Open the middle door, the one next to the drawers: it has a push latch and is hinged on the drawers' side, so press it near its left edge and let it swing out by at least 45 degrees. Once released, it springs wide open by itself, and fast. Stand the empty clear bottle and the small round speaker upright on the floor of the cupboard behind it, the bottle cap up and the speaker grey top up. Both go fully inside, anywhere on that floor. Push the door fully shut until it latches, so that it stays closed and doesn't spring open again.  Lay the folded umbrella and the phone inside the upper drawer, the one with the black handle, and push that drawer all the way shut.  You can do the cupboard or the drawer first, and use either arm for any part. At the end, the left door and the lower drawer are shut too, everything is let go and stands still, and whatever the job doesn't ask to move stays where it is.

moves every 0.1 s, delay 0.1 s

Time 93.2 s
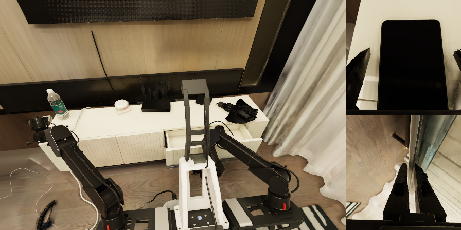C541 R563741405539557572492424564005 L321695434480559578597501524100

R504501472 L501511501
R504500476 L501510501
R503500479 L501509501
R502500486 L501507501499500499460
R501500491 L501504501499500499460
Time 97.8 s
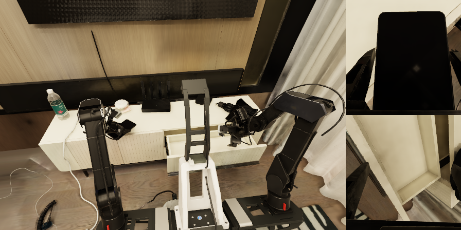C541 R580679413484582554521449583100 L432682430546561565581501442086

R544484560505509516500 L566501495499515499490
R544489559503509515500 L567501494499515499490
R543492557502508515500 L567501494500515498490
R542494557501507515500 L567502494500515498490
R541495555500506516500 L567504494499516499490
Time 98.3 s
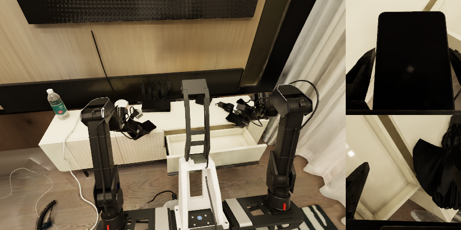C541 R597669443462569562546456577101 L465682428561561551564501423086

R539496555500505517500 L567505494499516499490
R539497554500505517500 L567505494499515498490
R536499548500505515500 L566505493499515498490
R532501543500504513500 L566506493499516499490
R520504525500502507500 L567505493499515499490
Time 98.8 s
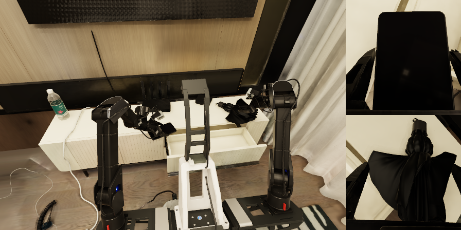C541 R611664466448554566562472573101 L494684426571561535543501410086

R510505510 L567505493499515499490
R503503501 L565511492500515499490
R500499501 L563517493500514499490
R500498501 L551532493499511500490
R500498501 L541542494499509500490
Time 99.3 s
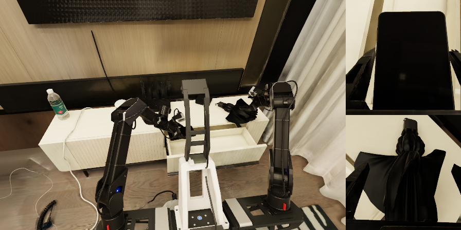C541 R614666469448554566563472573101 L520689424577560520525501403086

L526549494498506500490
L516549495498503499490
L509546496
L505544498
L504539498
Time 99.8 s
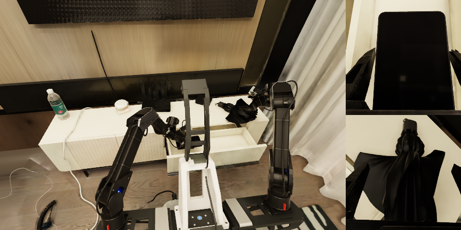C541 R614666469447554566563472573101 L530712424578560515519500402086

L504535497
L504530497
L503526497
L503520497
L503516497
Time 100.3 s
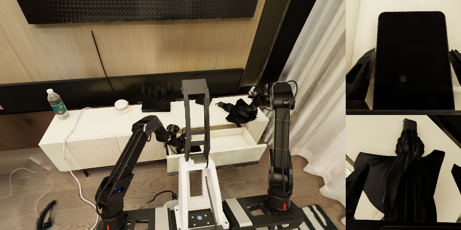C541 R614666469447554566563472573101 L530725423578560515519500402086

L503509497
L503504497
L502501498
L502500498
L502501497
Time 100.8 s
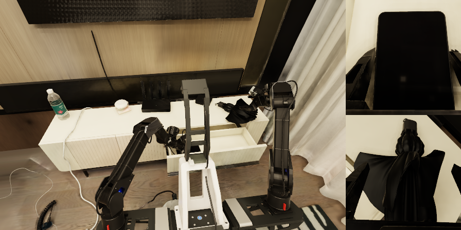C541 R614666469447554566563472573101 L530728424578560515519500402086

L503501497
L502501497
L501501498
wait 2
R496509508498500498495 L501500499500500500515
R491519515497501497495 L501500499500500500515
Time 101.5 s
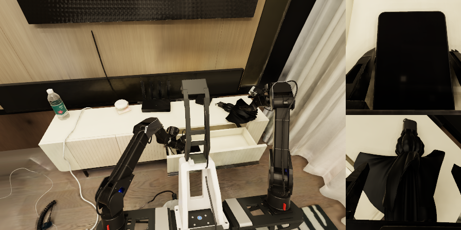C541 R614666470448554566563472572100 L530728423579560514518500402087

R484530521495501497489 L501500499500500500513
R480538522493500497492
R483541520493500497493 L494487498
R488543516493500498500 L488474497
R494542510493500498500 L481454498
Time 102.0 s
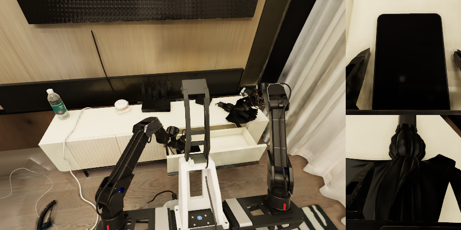C541 R610677480454562564564473572087 L530725422579560514518499402100

R498540507494500498500 L477445497
R499535505495500498500 L473443496
R499531504495500498500 L471445495500498501500
R498525503496500498500 L460455492499494502500
R498520502497500499500 L452462490499491503500
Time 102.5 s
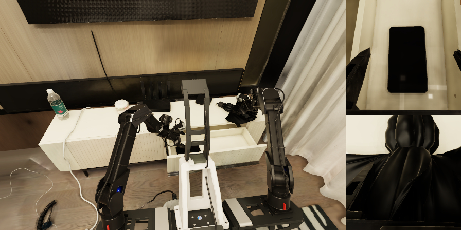C541 R610691483458568560564476573086 L519699420579560515519500402100

R497513500498499500460 L443474488498488504500
R497507499499499500460 L441480487498486504500
R497503499499499500460 L439485486498484505500
R497502500499499500460 L439485486498484505500
R497502500500499500460 L439484486498485504500
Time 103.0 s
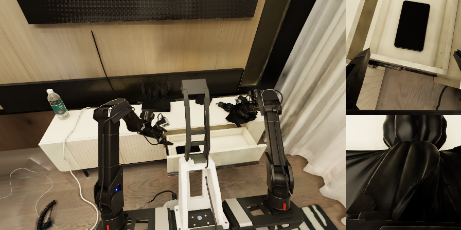C541 R610695484458570558564477573052 L492687414570565529539499408100

R497501500500499500460 L439484486498485504500
R497501499500499500460 L447486487498486504500
R497501499500500500460 L454488489498488503500
R501491494 L474494493499493502500
R505481488 L488500498500496502500
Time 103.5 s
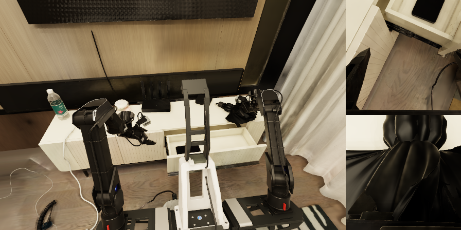C541 R610695484458570558564477574051 L468680409560569542557500418100

R509472485 L498502499
R513464487 L499502499
R511469496504500498490 L498502499
R506478502504500498490 L499502499
R504488503 L499502499
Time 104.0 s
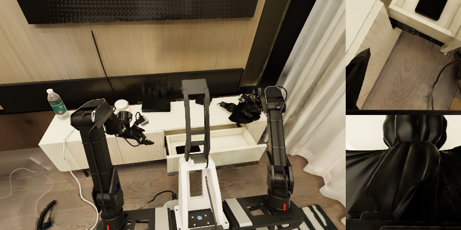C541 R611689477457571556563480575051 L467680409558569543559501419100

R504491503
R504491503
R503491503
R503492503
R502494503
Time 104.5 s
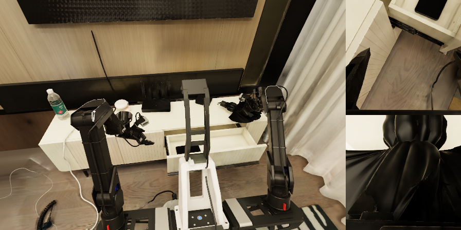C541 R612688477458571556563479574051 L467680408558569543559501419100

R501497502
hold
hold
hold
R493500491501495500490
R486500481501489500490
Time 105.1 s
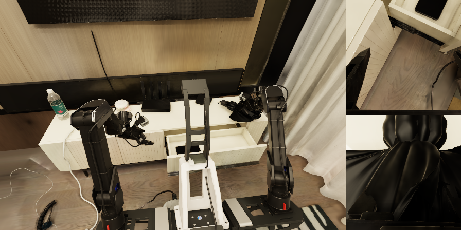C541 R612686477457570557562477575051 L467680408558569543559501419100

R479499471500485500490
R475499466500483500490
R473498464500482501490
R471499463500481501490
R472499463500481500490
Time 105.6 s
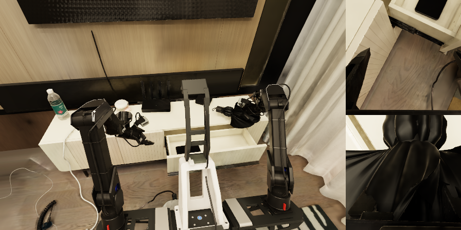C541 R603686463444569545538473589051 L467680408558569543559501419100

R471499463499482501490
R471499463499482501490
R471500463499481501490
R471505463499481501490
R471510464499482501490
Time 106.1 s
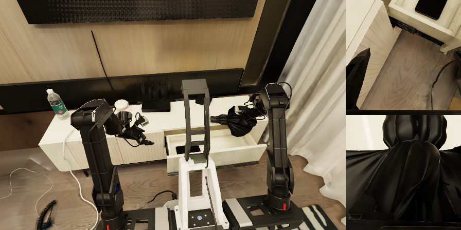C541 R589686445432569524503469595051 L467680408558569543559501419100

R476525470498485501490
R481539476497488501490
R490548487496493500490
R496552493495497500490
R499550496496499501490
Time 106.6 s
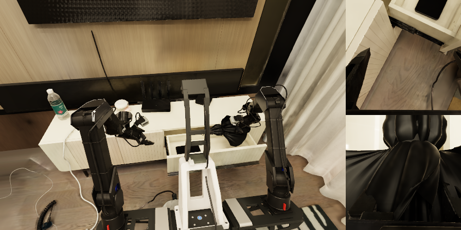C541 R583699439429569514487468594051 L467680408558569543559501419100

R499547497496499501490
R499542495495500501490
R498539496496500501490
R498533497497500501490
R497530497497500501490
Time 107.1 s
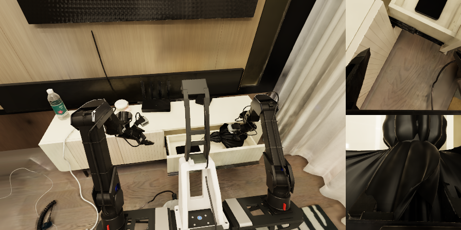C541 R584716440429569513486468594051 L467680408558569543559501419100

R497524496497500500490
R496520496497499500490
R496513495497499501490
R496507495497500501490
R496504494497500501490
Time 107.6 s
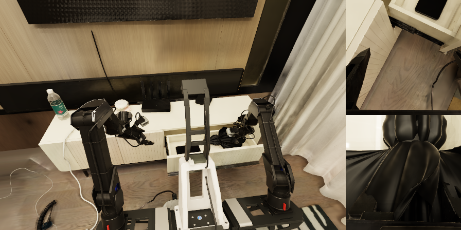C541 R584724441429569512486469594051 L467680408558569543559501419100

R497503495
R497503495
R497503495
R497503496
R497503496
R498502497
R499502498
R500502498
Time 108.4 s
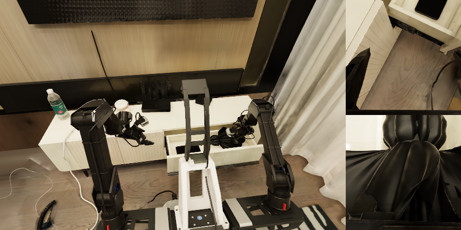C541 R583724440428569512486469594051 L467680408558569543559501419100

R500502498
R500502498
R500501498
hold
R500501499500500500522
R500501499500500500522
R500501499500500500518
R502499502
R502498503
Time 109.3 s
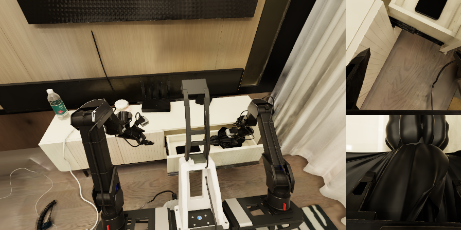C541 R583724439428568511486470595071 L467680408558569543559501419100

R502498502
R501499502
R501485499
R501472498
R502453497
R503441497
R503435494502502499500
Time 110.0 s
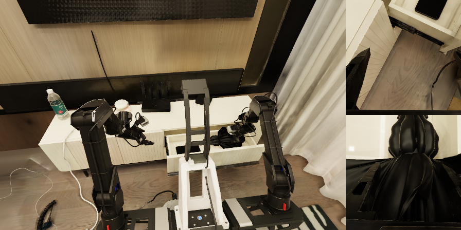C541 R583714437428569509486472595072 L467680408558569543559501419100

R502434491501504498500
R501448481498510497487
R501461473497515496487
R500477467496516496483
R500486468496516495489
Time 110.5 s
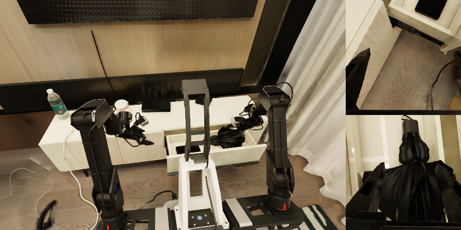C541 R583693426434573517505481598055 L467680408558569543559501419100

R499492468495516495484
R497495467495516496489
R496496467495515497484
R496496467495515497489
R497497468495515496484
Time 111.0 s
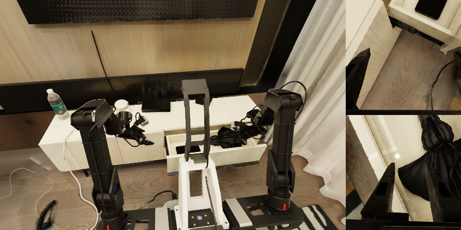C541 R584692412446580526531491595032 L467680408558569543559501419100

R496497468495515496489
R496497468495515497485
R496497467495515497490
R496497471495513497487
R495497475496510498492
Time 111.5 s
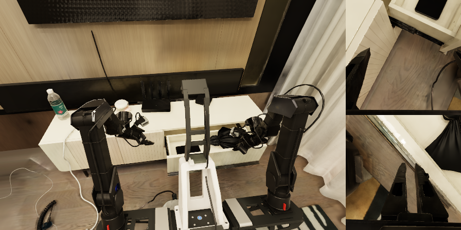C541 R584693397461587530559499581004 L467680408558569543559501419100

R495497487499505500500
R496497495
R499498500
hold
hold
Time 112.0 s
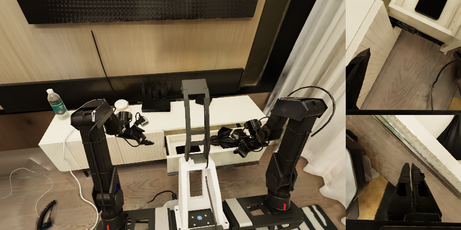C541 R583692392464588530564500577000 L467680408558569543559501419100

hold
R496512500499503499500
R492524500498507497500
R487535497495509497500
R484540496494509498500
R486537496494507498500
R488527505496504500500
